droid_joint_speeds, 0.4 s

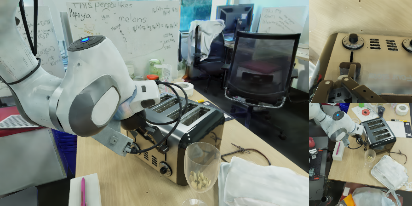R joints -14 14 22 -148 -25 185 11, 523 134 142, 40 15 -90, -33 94 2, 88. Camera 316 -277 504, 44 77 -45, 86 -51 -3

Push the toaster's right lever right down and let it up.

[0.56, 0.26, -0.57, 0.05, 0.04, 0.26, 0.00, 0.00]
